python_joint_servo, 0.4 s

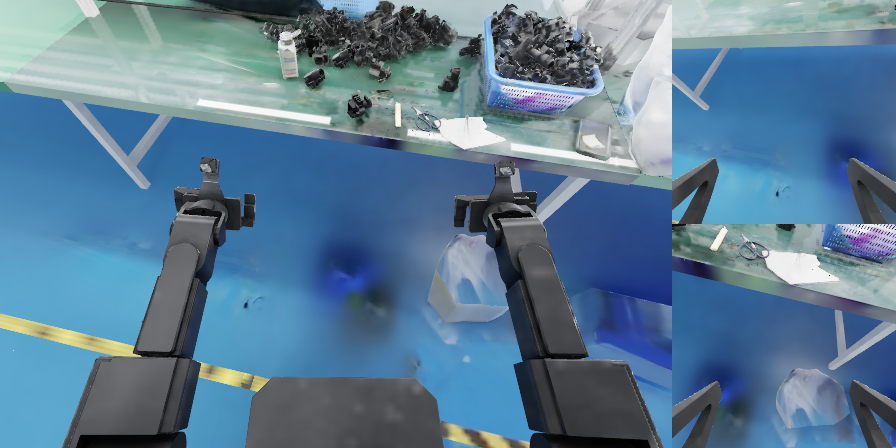R joints -5 9 -1 -86 1 -1 35, 601 -288 97, 83 -13 -55, -4 -98 17, 99. L joints 5 -9 -1 87 0 1 -34, 601 269 103, 84 9 -54, 1 -99 -16, 99. Torso joints 20. Base. Camera 220 26 618, 52 1 -85, 1 -100 0
right.servo_j([-0.089, 0.160, -0.011, -1.495, 0.013, -0.017, 0.609])
right.gripper.move(0.099)
left.servo_j([0.083, -0.152, -0.014, 1.515, -0.004, 0.011, -0.601])
left.gripper.move(0.099)
torso.move(0.020)
base.move(0.000, 0.000, 0.000)

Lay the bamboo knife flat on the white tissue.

base.move(0.015, -0.014, 0.033)
